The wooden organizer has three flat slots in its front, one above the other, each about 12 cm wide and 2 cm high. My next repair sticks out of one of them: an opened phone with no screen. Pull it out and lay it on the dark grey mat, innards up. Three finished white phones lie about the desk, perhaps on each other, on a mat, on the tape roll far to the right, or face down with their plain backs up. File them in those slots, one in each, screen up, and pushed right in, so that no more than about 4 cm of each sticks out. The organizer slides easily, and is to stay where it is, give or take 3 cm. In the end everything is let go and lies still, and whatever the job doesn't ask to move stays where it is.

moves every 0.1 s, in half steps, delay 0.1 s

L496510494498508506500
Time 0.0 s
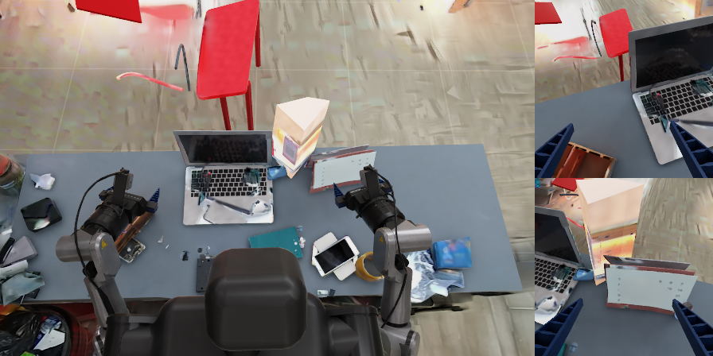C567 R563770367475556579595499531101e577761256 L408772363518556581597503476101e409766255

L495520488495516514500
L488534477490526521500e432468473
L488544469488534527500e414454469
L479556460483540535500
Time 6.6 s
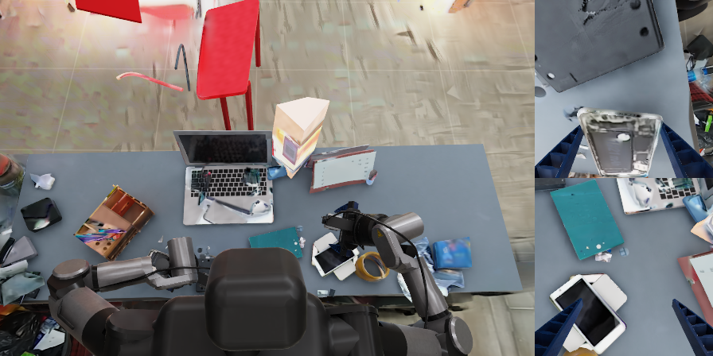C567 R553802337460588524515480597101e600742258 L431828308479597507467499406078e390739286

R482556444488446471500e520462554 L621474516504474502490
R484556445488446471500 L621484512504472502490
R484550451490452475500 L610494505502474500490e616492551
R481544456492458479500e492494548 L598500506502478500490
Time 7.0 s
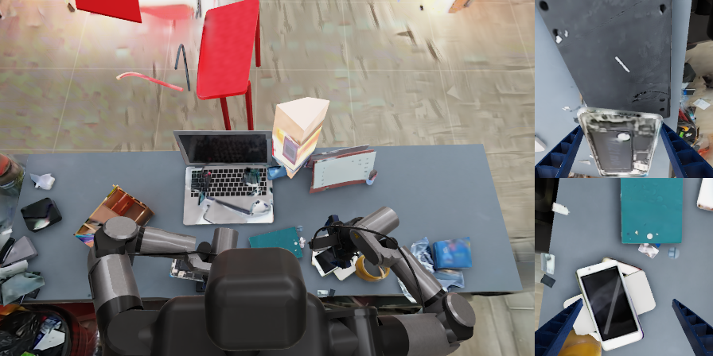C567 R550814325474597503474490596101e601738267 L456824309476597502488500401078e414733309

R485534467493466483500e494486546 L576506504500482502490
R492528475495472484500 L566508501500484500490
R495518484497482490500 L542504503502488500490e549482514
R493512487496488496500e500486526 L528502502500494500490e537472517
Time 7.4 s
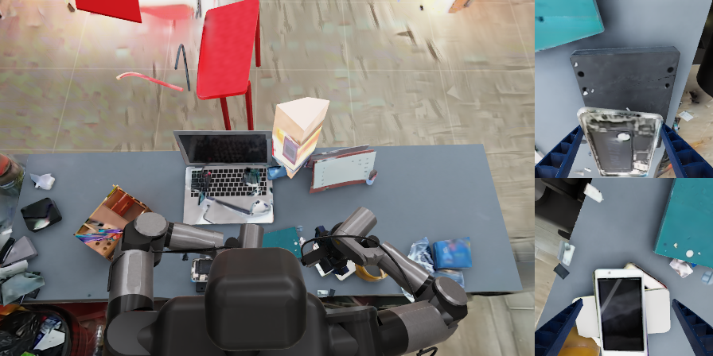C567 R547820319486599495453498588101e599737274 L471825309476597499502499400078e429734312

R498506496498494496500e504480520 L507498509
L502498504
hold
hold
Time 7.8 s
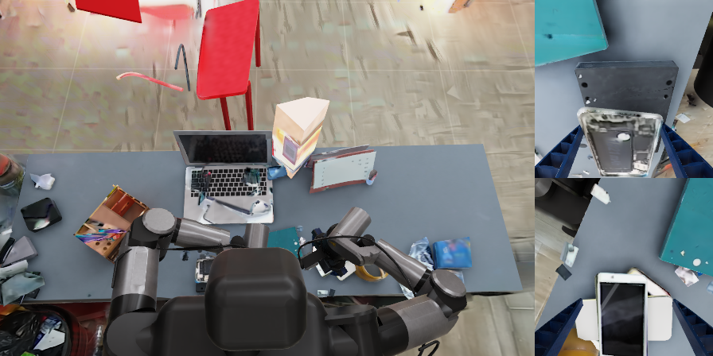C567 R547822318488599493449500586101e599736277 L473825310476597499503500400078e433732314

hold
R505520492506498496500 L508508497
R505538488511496493500 L515518493
R502542478506496494500 L517520489
R497526486e502496502 L509512493e525478510
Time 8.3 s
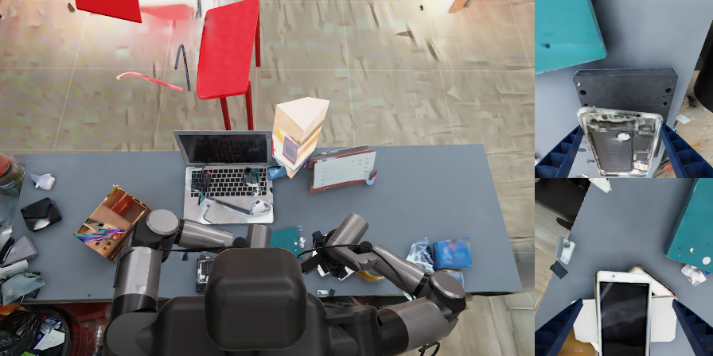C567 R548826317492600498448498585101e599737276 L475827309476597499503500400078e435732313

R497520492500498498500e501492510 L506512494e527470514
R502520500 L504512504
R498520500502500500500 L504514498
R500514500 L504514498
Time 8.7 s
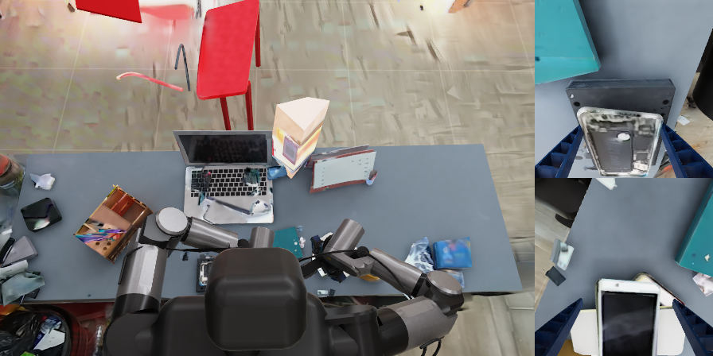C567 R548831316493600499447497585101e599737276 L476830308476597499503500400078e440730314

R500510496 L500514498e512494501
R498506498 L500512498e512492503
R498508498e499494510 L500506502
R498510500e499494510
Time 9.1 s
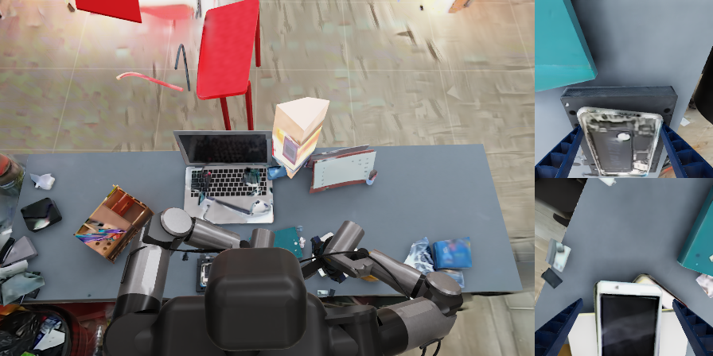C567 R548833315493600499447497585101e598738276 L477832308476597499503500400078e441729314

R502508502
R500508502
R498506500500498500460 L500500500500500500525
R498502500500498500460 L500500500500500500525
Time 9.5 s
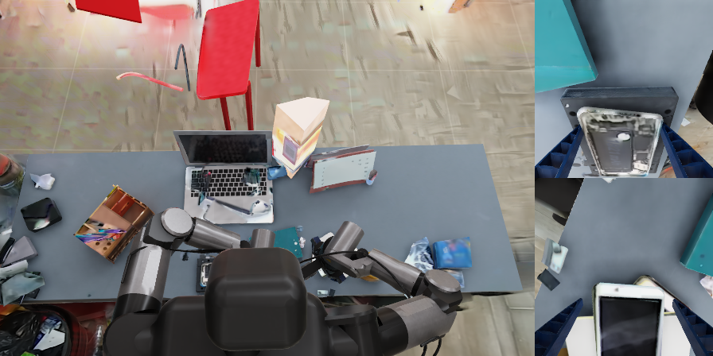C567 R548834315493600499447497585094e598737277 L477833308476597499503500400079e442729314

R496500500500500500460 L500500500500500500520
R498500500500500500460
R498500502500500500460
R498500500500500500460
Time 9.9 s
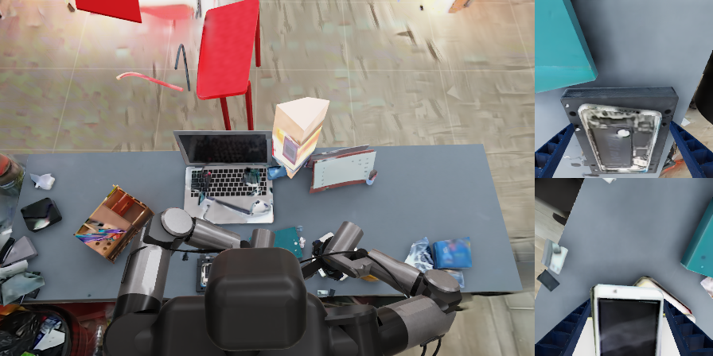C567 R548834315494600499447497585079e598737277 L477833308476597499503500400100e442729314

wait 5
R500486500 L500488500
R500472500 L500476500
R487464511504480500490 L498460506500512500500
R472464520504460498490 L493452509500522500500
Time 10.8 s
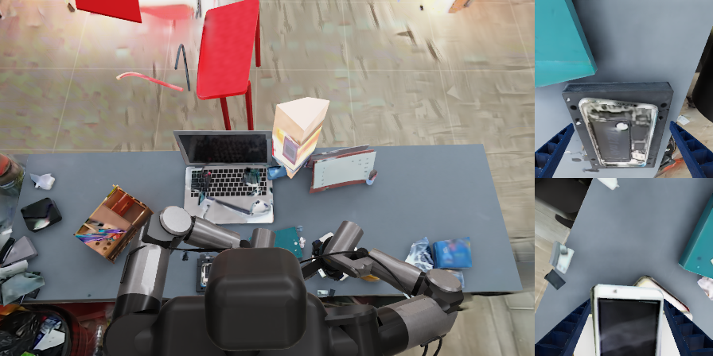C567 R547831315494600499444497583079e598736278 L477829307475597499501499400100e441727315

R458476523504450498490 L489460515498536500500
R452486524506444498490 L487472517498548502500e501456514
R452490524506442498490e474492552 L485478517498550502500e503458512
R452490524504442498490e471488556 L482480519498550502500
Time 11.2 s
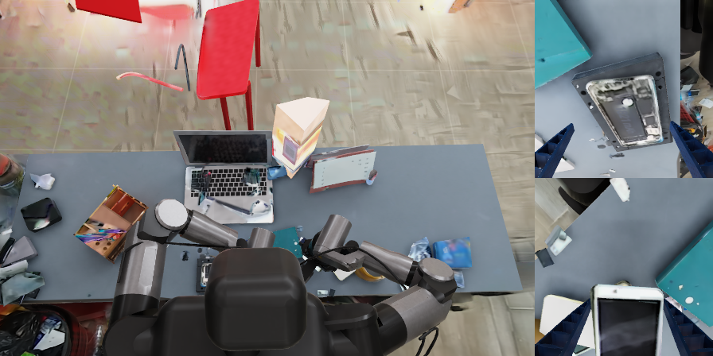C567 R539827319495600500418496557079e595736285 L475822310475597504473497404100e440720318

R454488528504440498490 L480482521498550502500
R452488526506442498490 L482482519498550502500
R454490526506444498490 L482480519498550502500
R452492524504442498490 L483480517498552502500
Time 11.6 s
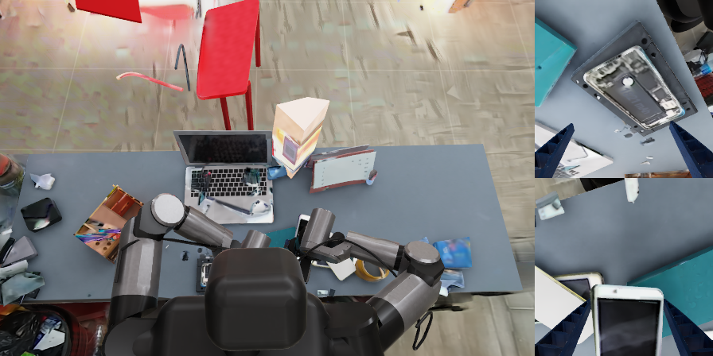C567 R530825323496600501401496517079e589734294 L471819313477597511439495421100e438714319

R454490524504442496490e462480551 L483480517500552502500
R452490524506442496490e462474551 L483482517500550502500e470486502
R454488528506442498490 L483482517498550504500e462490501
R452488526506442498490 L485482513496548502500
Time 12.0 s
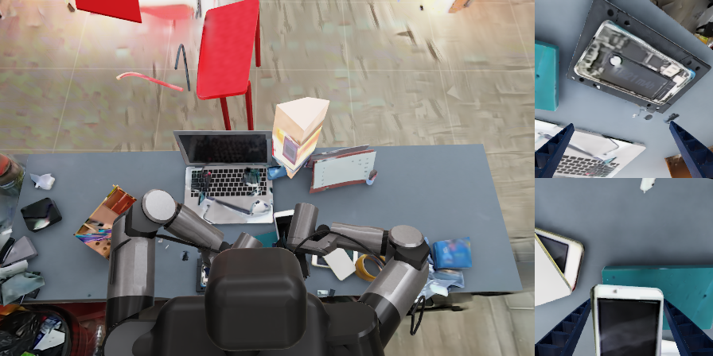C567 R521823327498600503404498473079e581732303 L468815317481596518414492450100e434708320

R452490526506442498490 L487480515496550502500
R450490524504442498490 L482480519498550502500
R452490524504444498490e455474537 L482480519498550502500e446492494
R452488526506444498490e455472535 L483482517498550502500e437502489
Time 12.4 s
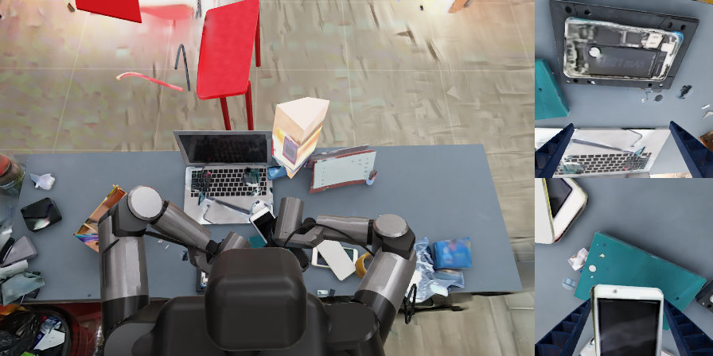C567 R511822331497600504424501435079e573730310 L465811320487597522401490486100e427703320

R454488528506442498490 L485484511496546500500
R452490526506442498490 L485482513498548502500
R452490524506442498490 L483480517500550502500e441490483
R452490524504444498490 L483480517498550502500e432498476
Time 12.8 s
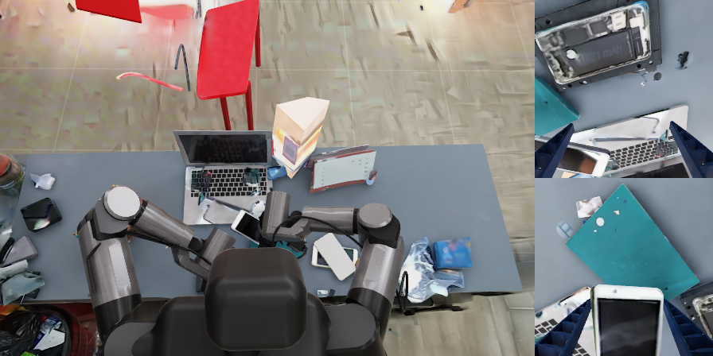C567 R503820336497600507453504412079e565726315 L462808322493597523402489519100e418701318

R450488526504444498490 L483482513496546502500
R450488526506444498490 L487482515496548500500
R450490524506444498490 L485480517498548502500e446488472
R452490522504442498490 L481480517498548502500e442496469
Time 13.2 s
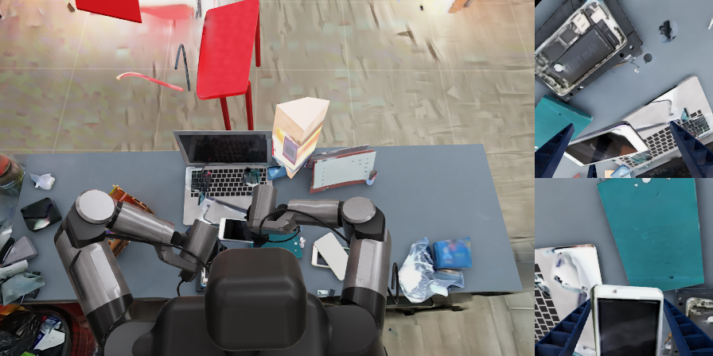C567 R492818340495600508500508400079e555724318 L459804326501598522420488559100e406697313

R456490523504448498490 L485484511496542500500
R460490521504456498490 L487484513498536500500
R469492516504466500490 L489486513500530502500e470502480
R473494514502472500490 L489490511500524502500e470512480
